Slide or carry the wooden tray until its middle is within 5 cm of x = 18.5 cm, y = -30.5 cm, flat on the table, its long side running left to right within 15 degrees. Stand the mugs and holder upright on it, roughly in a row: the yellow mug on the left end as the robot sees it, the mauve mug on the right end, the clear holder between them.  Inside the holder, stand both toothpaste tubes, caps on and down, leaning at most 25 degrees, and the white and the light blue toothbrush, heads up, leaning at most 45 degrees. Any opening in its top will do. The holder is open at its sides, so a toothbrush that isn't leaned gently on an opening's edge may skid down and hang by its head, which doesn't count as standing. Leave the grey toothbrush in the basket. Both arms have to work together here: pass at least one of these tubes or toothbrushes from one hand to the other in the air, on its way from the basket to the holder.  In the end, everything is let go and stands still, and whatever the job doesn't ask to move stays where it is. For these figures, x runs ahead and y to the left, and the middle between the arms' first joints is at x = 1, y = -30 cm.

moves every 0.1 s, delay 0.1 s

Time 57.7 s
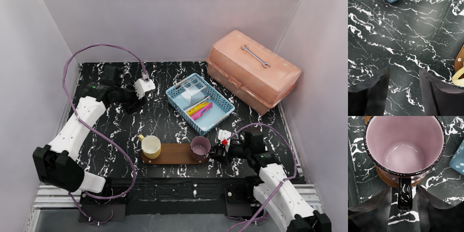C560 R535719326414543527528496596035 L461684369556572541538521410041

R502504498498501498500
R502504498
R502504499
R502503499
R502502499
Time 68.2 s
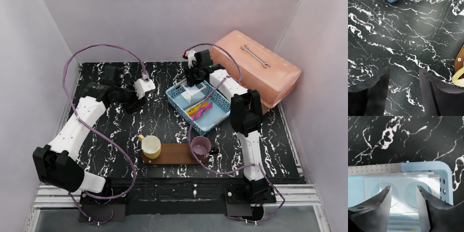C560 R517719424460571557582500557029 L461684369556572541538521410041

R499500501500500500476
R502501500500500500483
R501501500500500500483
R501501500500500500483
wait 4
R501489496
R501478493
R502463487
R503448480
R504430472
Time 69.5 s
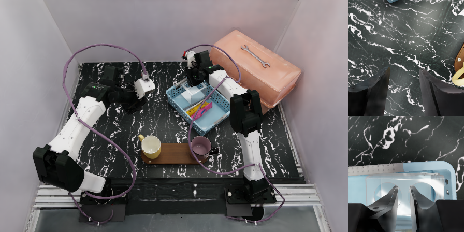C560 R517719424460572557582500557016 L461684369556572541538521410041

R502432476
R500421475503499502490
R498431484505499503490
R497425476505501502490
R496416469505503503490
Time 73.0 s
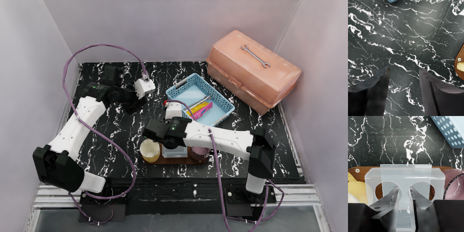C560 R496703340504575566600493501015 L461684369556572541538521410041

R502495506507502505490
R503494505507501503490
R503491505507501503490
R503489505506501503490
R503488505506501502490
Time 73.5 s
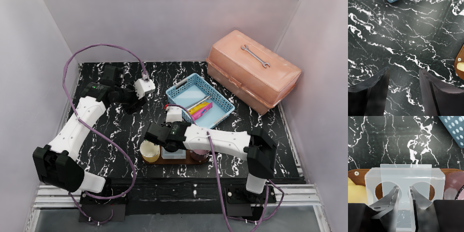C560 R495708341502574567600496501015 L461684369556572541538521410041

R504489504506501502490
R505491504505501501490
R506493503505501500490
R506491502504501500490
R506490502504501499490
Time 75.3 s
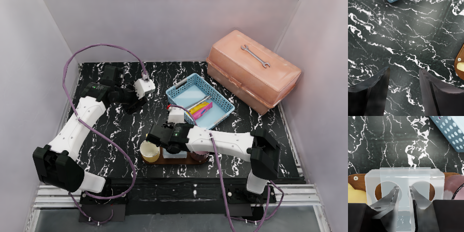C560 R497707342503571571600497499014 L461684369556572541538521410041

R498499501
R498499501
R498499501
R498499501
R498499500
R498499500
R498499500
R498499501
R498499500
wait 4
R500503499496500500490
R500504498493500500490
R501507496487500500490
R504512493483499499490
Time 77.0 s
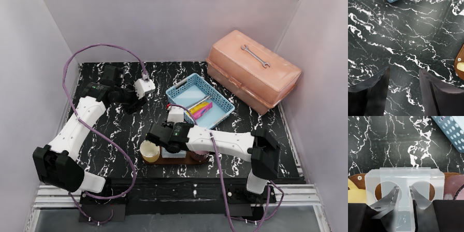C560 R495706342501571570600500500014 L461684369556572541538521410041

R506517492483499498490
R508521492484499496490
R506522492488499495490
R505522493490498495490
R504522495493499496490
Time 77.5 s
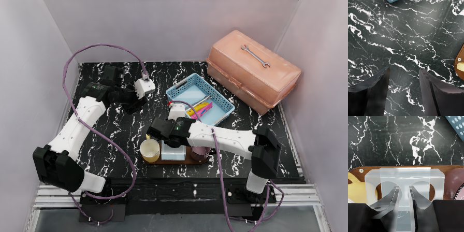C560 R495707340499579562600502499014 L461684369556572541538521410041

R505521496494499496490
R505520497494499496490
R505520498495499496490
R506520498495499496490
R506520498495499496490
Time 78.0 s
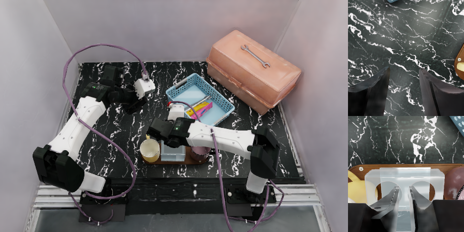C560 R495707340499580561600502499014 L461684369556572541538521410041

R507520497495499495490
R507520497495499495490
R507518497495499495519
R505513498496499496519
R502506499498500499518
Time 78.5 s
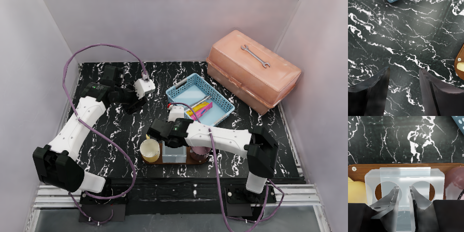C560 R496712340501582558600499500022 L461684369556572541538521410041

R501502499
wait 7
R500495499
R500491499
R500487499
R500483499
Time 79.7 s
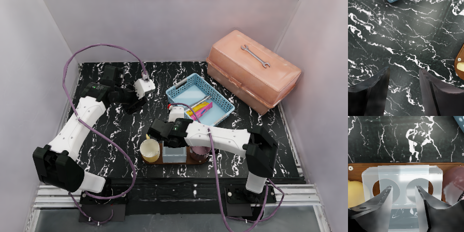C560 R497713339501582557600498500032 L461684369556572541538521410041

R499474499
R498466499
R502456498502498502513
R507449497503495502513
R511453496503494501510
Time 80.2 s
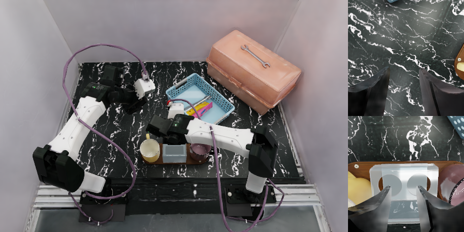C560 R496706340501582557600498500040 L461684369556572541538521410041

R521453495506488503500 L512503502500498500500
R528456494509482505500 L524507504501497501500
R533463492510480506500 L536511507502495502500
R529468494510480506500 L542513511502493503500
R520472498510481506500 L541515516502491503500
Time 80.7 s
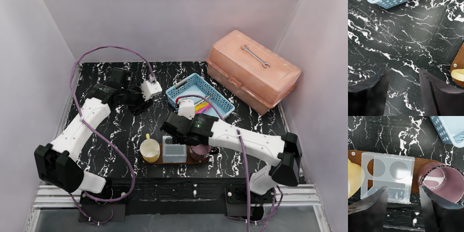C560 R506693336490578561599501515045 L469685368556572541537522410041

R515478499509481505500 L540515519503489503500
R515480498509481505500 L541511520504488503500
R516478498509480505500 L543507521506488502500
R508480499507485505500 L531499520506489500500
R507480499507485505500 L532494522508489499500
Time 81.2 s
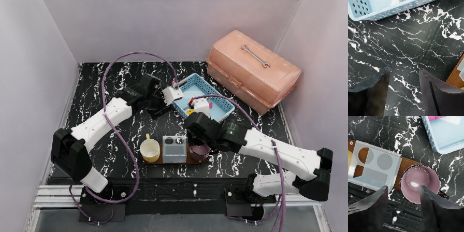C560 R516687334474572564594504534045 L485695369548577541539524411041

R508482498507484505500 L535491523508489498500
R514482497508482505500 L545493523509490499500
R510482497507485505500 L537494519507492498500
R508478497508484507500 L535497518506491499500
R507480497508483506500 L535496519506490499500
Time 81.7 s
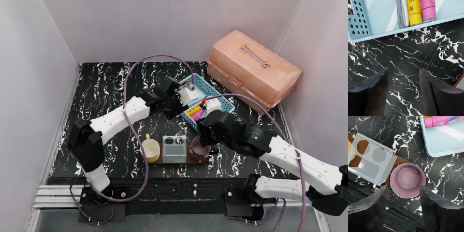C560 R523681332462567564588505548045 L498698371543577546542528414041

R512482496508482505500 L544495521508490499500
R507482496508485505500 L536497515506492499500
R506480495508483506500 L535500513506492500500
R506481495508481505500 L535498516506490500500
R512480495509480505500 L544497519507490500500
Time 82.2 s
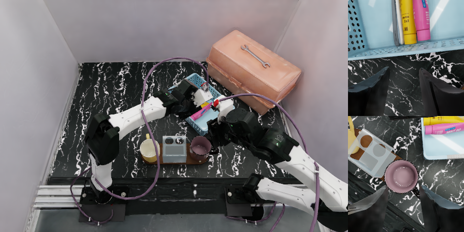C560 R530677331450561562580505559045 L511701374539577551546532417041

R506482494508483504500 L533499513505491500500
R504483490508481504500 L530505509503492502500
R504486490507480503500 L528507509503491502500
R507486491506480503500 L536505513504490502500
R505487492505483503500 L529505509504492502500
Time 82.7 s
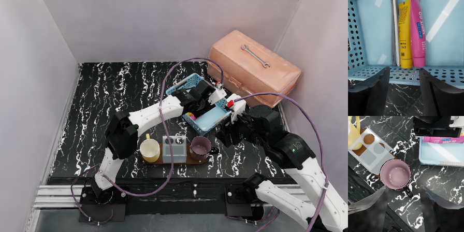C560 R537672331440553560573504569045 L525704379535575557550536421041

R497486488505483504500 L519513504503493502500
R493484488506484504500 L508516503502493502500
R494483490506487504500 L507514507503493501500
R496482493506490504500 L509515508503494500500
R496483494506491503500 L512512508504495500500
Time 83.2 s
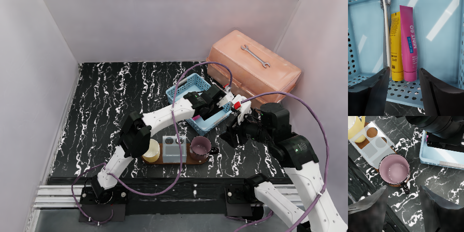C560 R540672329434552554565504576045 L531711379530576558552538423041

R496482494506492503500 L513505507504496498500
R495482495506493503500 L512499508505496496500
R495482496506494503500 L510497508505496496500
R495482497506495503500 L508498508505496496500
R495483497506495503500 L507502507505496497500
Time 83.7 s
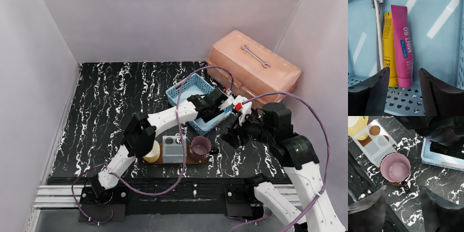C560 R540672328432552552562504578045 L533715379528576558552539424041

R496485498505496503500 L506506506504496498500
R497491499503498502500 L504507505503496498500
R498495500 L503508504503497499500
R499498501 L502508503502497500500
L502506503502497500500
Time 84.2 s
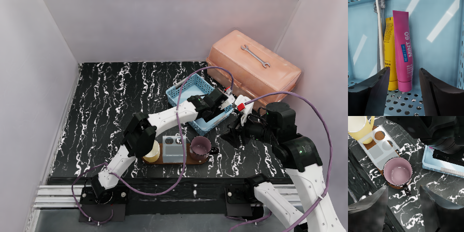C560 R539668327429548551559502581045 L534715380529575560553539425041

L503503503502497500500
L503503503502497500500
L503503503502497499500
L503500503502498499500
L503495503502499498500
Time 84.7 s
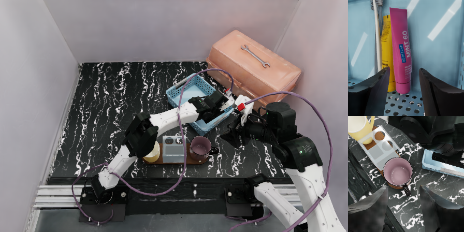C560 R539668327429548551559502581045 L534718380527575560554540426041

L502494503
L501495502
L501496501
L501496501
L500496500
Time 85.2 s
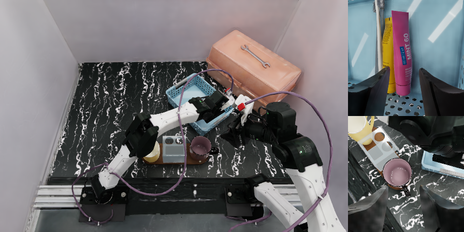C560 R539667328429547552559501580045 L535718380528574562555541427041

L500496500
L500497500
L500496500
L500497500
L500497500
L500497500
L500497500
L500497500
L500497500
L500497500
L500497500
L497506501
L493514502500501500500
L491520503
L490524502
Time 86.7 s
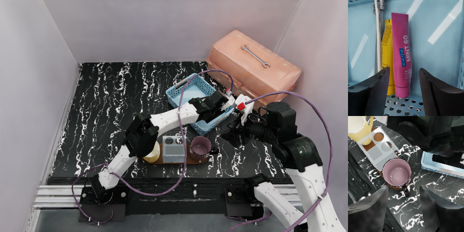C560 R539667328429547552560501580045 L535719380528573562555540427041

L492520505
L493515507
L493512506
L493513504
L493514503
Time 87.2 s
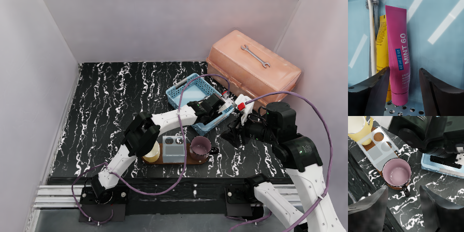C560 R539667328429547552560501580045 L533725382529573562555540427041

L493515502
L492516502
L491518502499502502500
L490520502498502502500
L491518501498502503500
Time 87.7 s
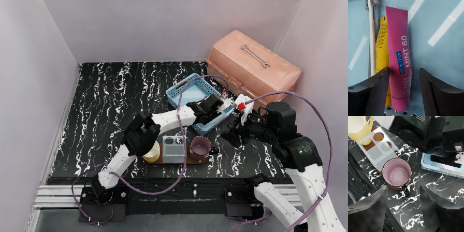C560 R539667328429547552560502580045 L533727383530572563556540427041

L492513501498502502500
L493512499498502502500
L494512498498502503500
L493512498498501503500
L493511498498501503500
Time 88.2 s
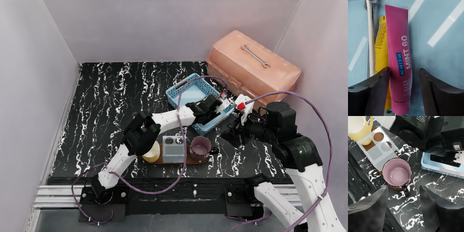C560 R539667328429547552560502580045 L532728384531572563555540427041

L493511498498501503460
L494509498498501503460
L496509495497501502472
L497509494498501502478
L497509494497501502478
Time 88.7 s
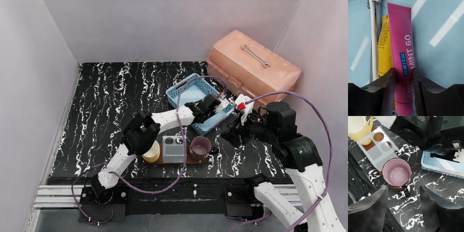C560 R539667328429547552560502580045 L531728385530571563555542427023

L497508495497500502478
L497508495497500503490
L497508495497500503490
L497508495497500502490
L497508495497500502490
L497508496497500502490
L497508496497500502490
L497507497
L498506497
L498506496
L500501498
L501496500
L505485503499501500490
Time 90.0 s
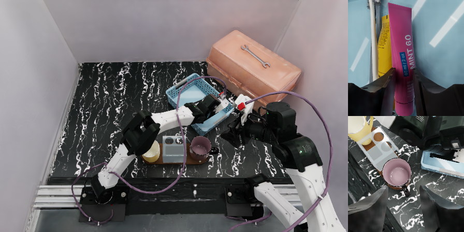C560 R539667328429547552560502580045 L531728384530572563554541427023

L511476507501501498490
L516461513505501495490
L521447518509502491490
L521447520511501490490
L521437522513502487490
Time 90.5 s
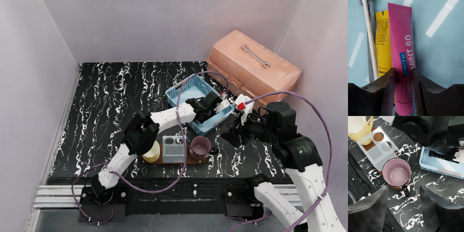C560 R539667328429547552560502580045 L531726382529578556550537422023

L520429522515502486490
L520420522516503484490
L518423523517502484490
L517426523517501484490
L515430523517500485490
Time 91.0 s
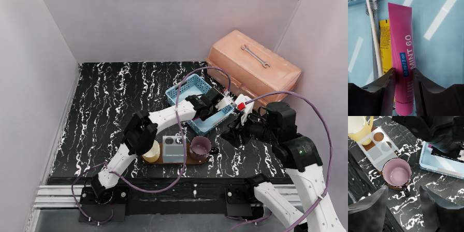C560 R539667328429547552560502580045 L533721382533577554548536420023

L514419523518500483490
L514422523518500483490
L514426522517500483490
L514422521517501481490
L513421519517502481490
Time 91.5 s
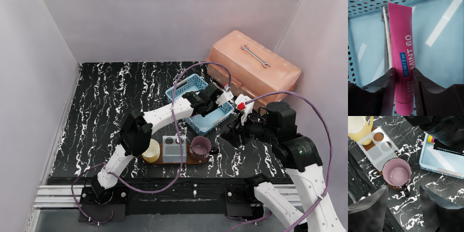C560 R539667328429547552560502580045 L533711383537573558549537421023

L512431518515502483490
L501431511516503479490
L491433503516505476490
L487440500515505476490
L486436500516506472490
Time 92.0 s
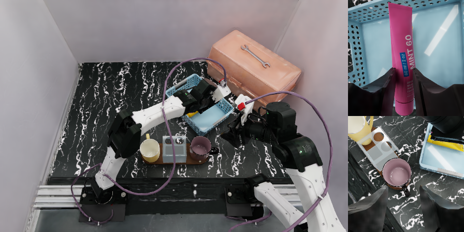C560 R539667328429547552560502580045 L529702381546567558549535420023

L489436501518507469490
L489446499517507471490
L486447497517508471490
L487444497518509470490
L487446496517508472490
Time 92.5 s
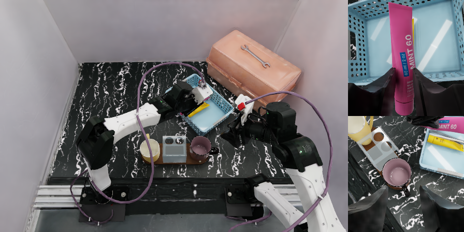C560 R539667328429547552560502580045 L516696375562554557551528418023

R494498506500496501500 L485443494517509471490
R487496513500492501500 L484441493518509470490
R484495516500491502500 L484446492517509472490
R476489523501486503500 L482447491516509472490
R471484527503483504500 L483446489516509471490
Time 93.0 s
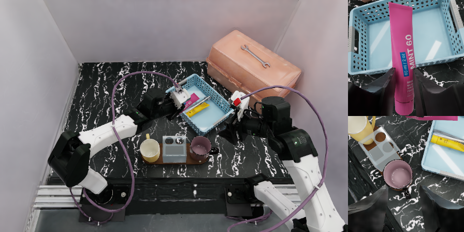C560 R537669331427550547557505582045 L504691369576537554549521416023

R469479528505481505500 L482449488516509472490
R466479530505479506500 L482449487515509474490
R465480528505478506500 L483449487516509475490
R465479525505478506500 L484451488515509476490
R464477524506477507500 L488456489515508480490
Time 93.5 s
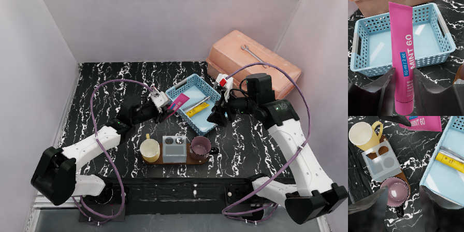C560 R527666344419550531541510591045 L493685364585517550548514413023

R464479524505477507500 L493460492514507483490
R466481522504477507500 L496463493513506485490
R476487511502483505500 L498467496512504488490
R480490504501484504500 L499470499512502490490
R483490499500485504500 L501471501512501492490
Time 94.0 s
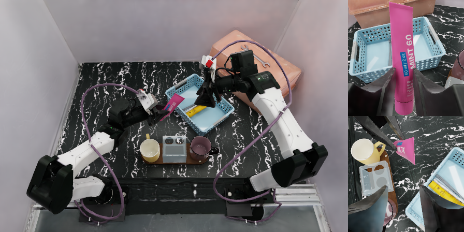C560 R515662357412544515520509598045 L489681361589506545544511411023

R482487501500485504500 L501474502511500492490
R484492502498487503500 L500475503510499493490
R487496498497489502500 L500476503510499493490
R490496494497490502500 L500477503510499494490
R491495493498491503500 L500479503510499495490
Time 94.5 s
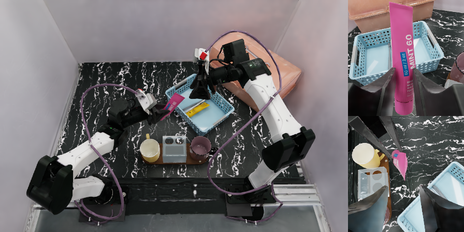C560 R510659363410542505509508599045 L490680361590503544543511411022

R492495493498491503500 L500482503508499496490
R492495494497492503500 L500486502507499497490
R491495495497492502500 L500490502505499498490
R492496493497493502500 L499494502503499498490
R494497491497494502500 L499498502
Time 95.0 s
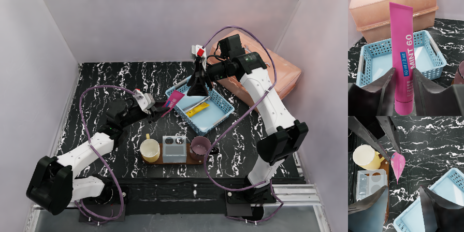C560 R508658365409541500503508600045 L490675361590496544544516412022

R497498488497495502500
R498497489497495502500 L500502501
R498496490498496502500 L500503501
R498496490498496502500 L500503500
R498498491498497502500 L500503501
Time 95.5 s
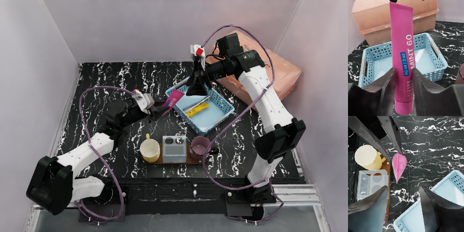C560 R507658364409541497501509600045 L490674361590494544544517412022

R499498493499497501500 L500503500
R499499496 L500503500
R500499498 L500503501
L500502501
L500502500
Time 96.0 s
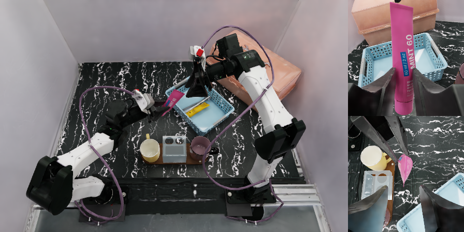C560 R507657362408540494498510599045 L490674361590494544544517412022

L500502500
L500502500
L500502500
L500502500
hold
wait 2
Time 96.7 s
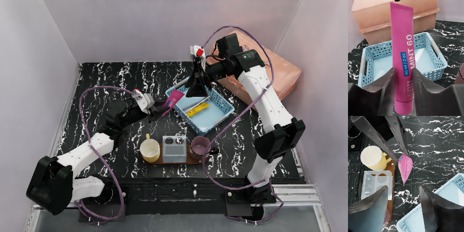C560 R507657362408540494498510599045 L490674361590494544544517412022

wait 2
R498502501496502499500
R495504502492504499500
R490507503489505498500
R486510503488506498500
R484510504491505498500
R485509504495505498500
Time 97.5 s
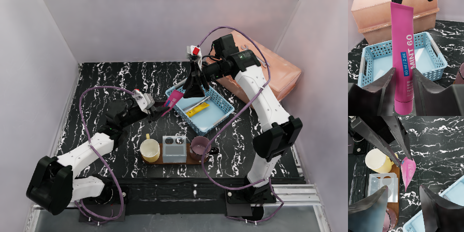C560 R504658362409540492499519598045 L490674361590495544544516412022

R488510505497504498500
R491512506498504498500
R493513506498504498500
R493514506499504498500
R492513505499504498500
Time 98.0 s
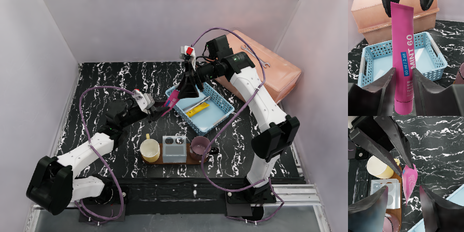C560 R499659362408539492500521598045 L490674361590495544544516412022

R492511504500503498500
R494508504500503498500
R498506504500503498500
R500507505500504498500
R501507505500504498500
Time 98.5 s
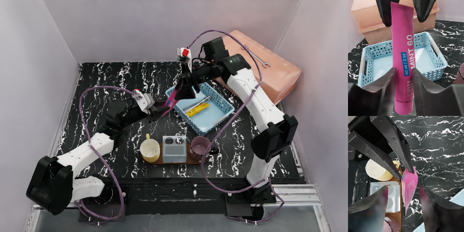C560 R497661361409539491500522598045 L490674361590495544544516412022

R501507505500503498500
R501507504499503498500
R501505502499503498460
R501504502500502499460
R501501501500501499466
